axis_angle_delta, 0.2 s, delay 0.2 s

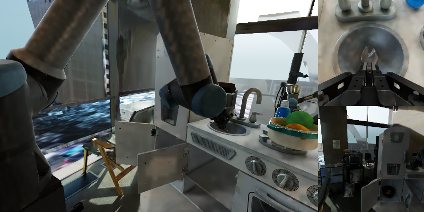R 580 -283 19, 51 -26 -82, -45 -89 0, 7. Camera -66 -362 235, 84 49 -24, 51 -86 4

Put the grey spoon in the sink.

position: 0.2 -0.3 -0.7; rotation: -0.07 -0.86 -0.51 0.2; gripper: 0.0
